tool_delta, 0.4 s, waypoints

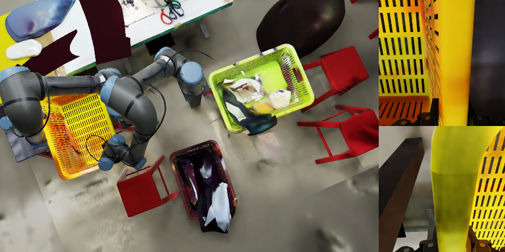R -517 1448 9, -16 88 45, -94 0 -34, 30. L -987 1447 134, -6 98 16, -94 0 -34, 30. Camera 2086, -3 100 6, 100 3 0

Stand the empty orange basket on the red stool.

R614449427497501494470 L656467462498500493470
